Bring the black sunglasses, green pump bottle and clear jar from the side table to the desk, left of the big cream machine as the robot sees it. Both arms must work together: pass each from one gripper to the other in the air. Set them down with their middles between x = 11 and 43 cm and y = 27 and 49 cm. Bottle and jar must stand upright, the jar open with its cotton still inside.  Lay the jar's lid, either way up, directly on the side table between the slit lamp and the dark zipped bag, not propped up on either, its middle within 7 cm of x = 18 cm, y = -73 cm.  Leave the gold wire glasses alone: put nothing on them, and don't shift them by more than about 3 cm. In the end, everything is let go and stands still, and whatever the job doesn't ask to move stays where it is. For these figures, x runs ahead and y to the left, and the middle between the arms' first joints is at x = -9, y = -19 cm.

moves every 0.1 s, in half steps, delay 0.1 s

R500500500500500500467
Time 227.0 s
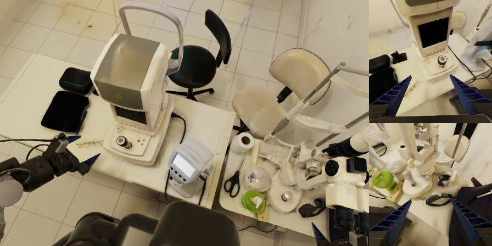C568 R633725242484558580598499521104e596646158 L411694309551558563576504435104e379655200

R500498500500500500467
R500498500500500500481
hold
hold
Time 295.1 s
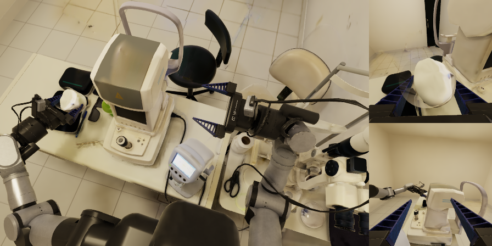C568 R509638325405483527529489595103e568689258 L386711360553527581584501445089e380688246

L543696471482506509490e526538500
L543668464482506509490e523534497
L541636462486506508490e520528497
L532598469491504507490e516520498
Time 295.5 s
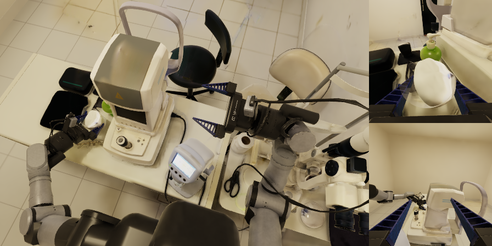C568 R509638325405483527529489595103e568689258 L394746354554539574581501441089e384695246

L519558479492502503490e508510501
L505522493e502502503
L499506498
L499504498
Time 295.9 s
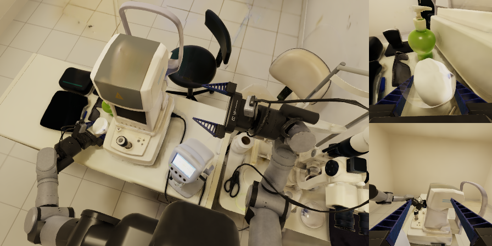C568 R509638325405483527529489595103e568689258 L397753351554542573580500440089e386697245

L499504498
L499504498
L499504498
L499504498
L499504498
L499504498
L499504498500500500515
L500502497500500500515
L500502497498500501513
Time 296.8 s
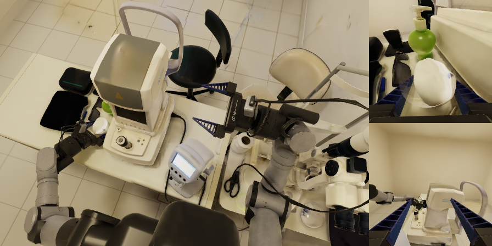C568 R509638325405483527529489595103e568689258 L397754351554542573580501440101e386697245

hold
L491486489
L483476478
L470454462
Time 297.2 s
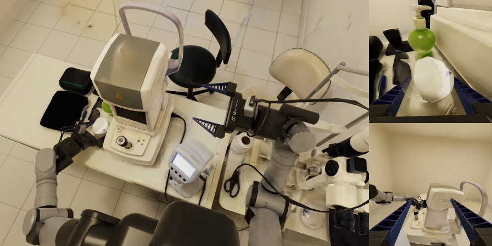C568 R509638325405483527529489595103e568689258 L395752349554543573580501440103e384695242

L464438452
L460426447
L463420447
L465418453
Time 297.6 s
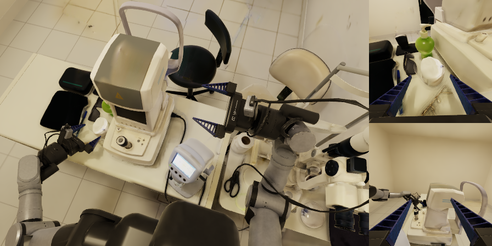C568 R509638325405483527529489595103e568689258 L387737338554543573580500440103e379688232

L469420458
L478438469
L485456478
L496478488
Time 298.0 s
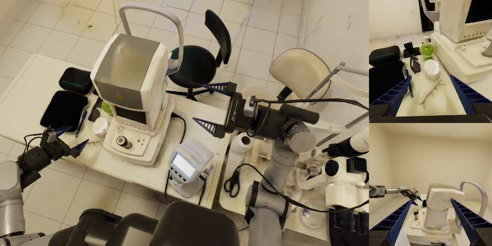C568 R509638325405483527529489595103e568689258 L382725332554543573580501440103e376681225

L500492497
L503496500
L503496500
L503496500
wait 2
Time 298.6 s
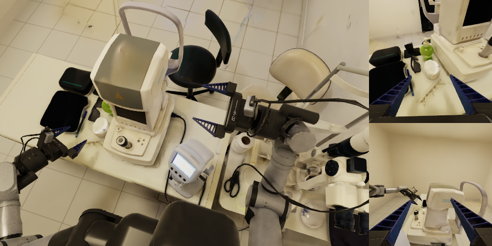C568 R509638325405483527529489595103e568689258 L382724331554543573580501440103e376680224

hold
hold
hold
hold
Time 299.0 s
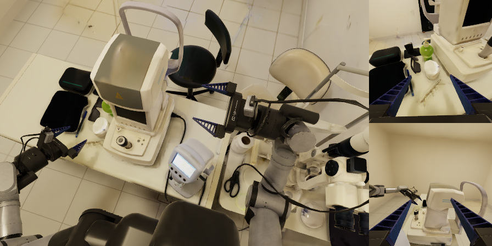C568 R509638325405483527529489595103e568689258 L382724331554543573580501440103e376680224

hold
hold
hold
hold
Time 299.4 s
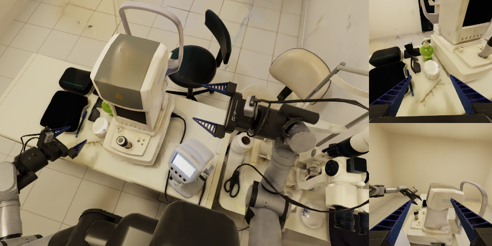C568 R509638325405483527529489595103e568689258 L382724331554543573580501440103e376680224

hold
hold
hold
hold
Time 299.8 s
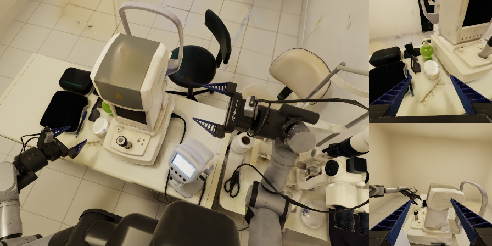C568 R509638325405483527529489595103e568689258 L382724331554543573580501440103e376680224

done
